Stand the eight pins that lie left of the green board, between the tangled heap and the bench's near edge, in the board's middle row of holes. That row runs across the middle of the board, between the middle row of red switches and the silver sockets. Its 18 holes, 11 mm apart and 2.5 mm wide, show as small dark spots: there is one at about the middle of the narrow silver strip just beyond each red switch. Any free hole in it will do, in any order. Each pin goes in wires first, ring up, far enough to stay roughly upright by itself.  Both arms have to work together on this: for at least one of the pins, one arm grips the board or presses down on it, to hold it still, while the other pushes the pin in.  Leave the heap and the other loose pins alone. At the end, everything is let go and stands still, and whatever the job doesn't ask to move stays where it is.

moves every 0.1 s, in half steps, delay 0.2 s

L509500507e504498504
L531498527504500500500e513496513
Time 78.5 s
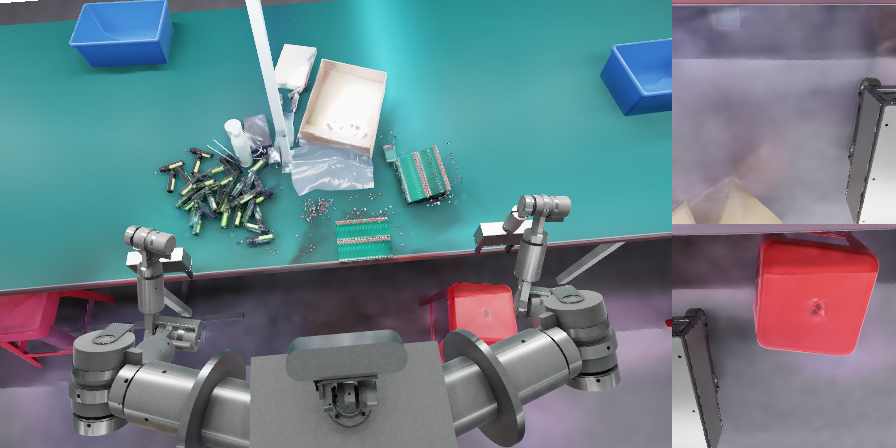C563 R626822388501600499600499506096e638804336 L358821365500600498600500509096e361804315

L563496552508502503500e524490524
L595494572512502503500e535484536
L622490584516502504500e546480543
L644486589518502504500e553474549
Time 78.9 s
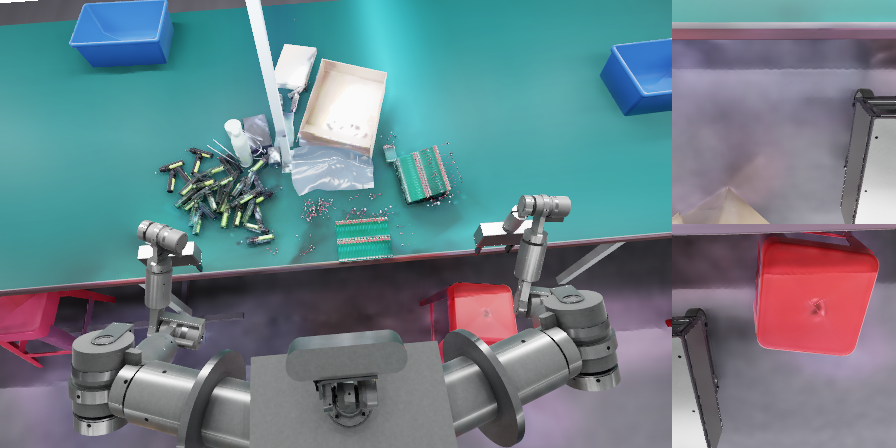C563 R626822388501600499600499506096e638804336 L368820374498600502600501508096e364803319

L660482586520502502500e559466554
L669478579522502502500e561462552
L672474567522502502500e563458552
L665474557522502502500e562456548
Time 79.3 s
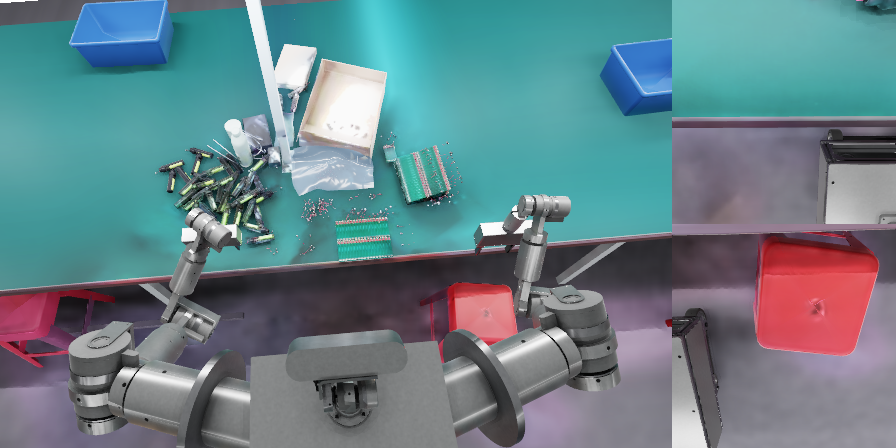C563 R626822388501600499600499506096e638804336 L396818390497599514600502508096e374798328

L652474545522500500500e558458540
L633478533520500500500e551460533
L608482523518500500500e542466526
L577486516514500499500e530474517
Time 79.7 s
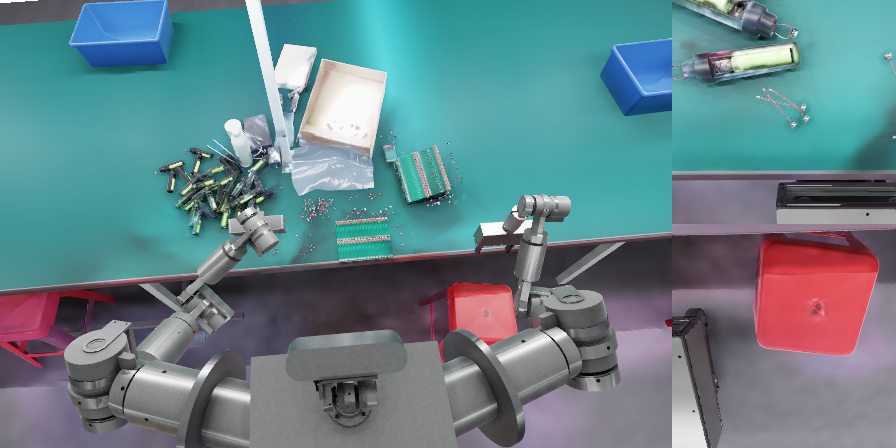C563 R626822388501600499600499506096e638804336 L432813403496595531600501508096e387789338

L543492508508502499500e519486510
L516496504e508494505
hold
hold
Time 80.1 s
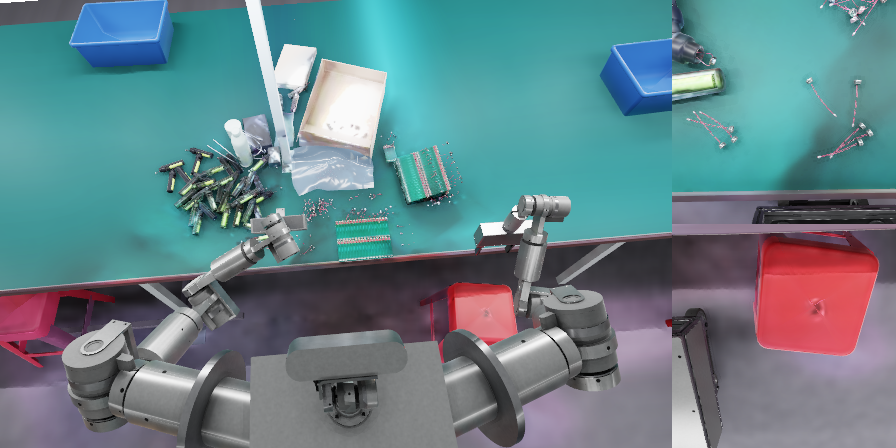C563 R626822388501600499600499506096e638804336 L449810407497591540600500508096e393784342

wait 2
R494500503e498500502
R473500513504498500500e487498509
R445498527508498499500e474498516
R418494536510496499500e465494525
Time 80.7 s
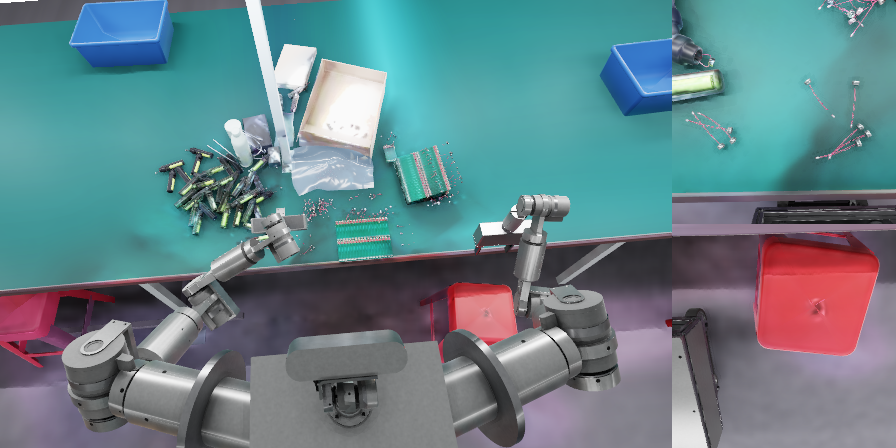C563 R624822388502600500600498506096e637804336 L449810407497591541600500508096e394784342

R393490544514494501500e457490532
R373486548516494502500e448486537
R357480548518494500500e442482542
R345474545522494500500e437476544
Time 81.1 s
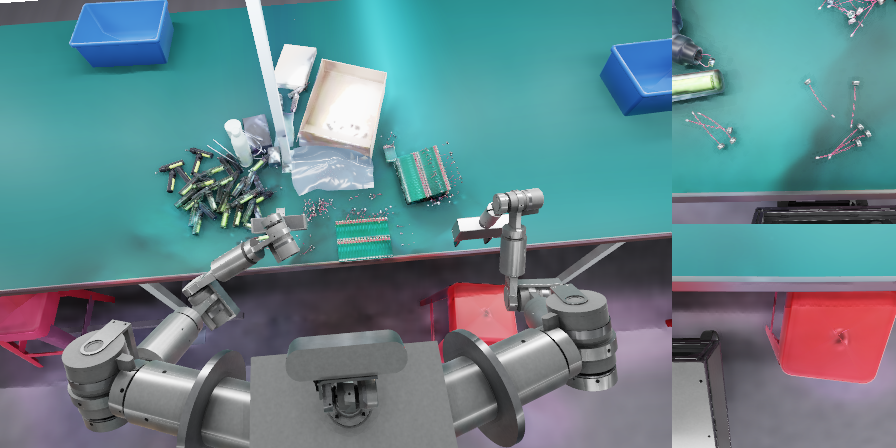C563 R605821397501600509600498508096e629802341 L449810407497591541600500508096e394784342

R338468536524494502500e437472544
R334466528524494504500e437466546
R339466520524494504500e439462544
R348466511524494504500e444460543
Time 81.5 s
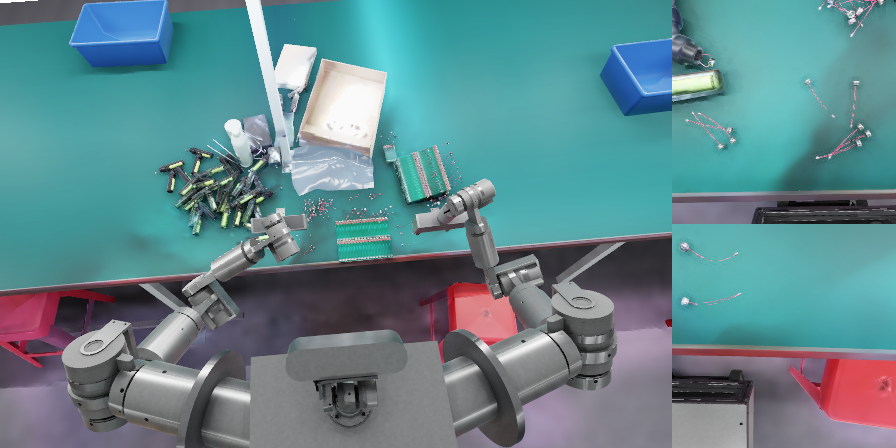C563 R571815406499597525599498511096e616797351 L449810407497591541600500508096e394784342

R359468504524494504500e448458541
R375472500522494504500e452458537
R394478498520496504500e459460532
R412484497518498504500e465462529
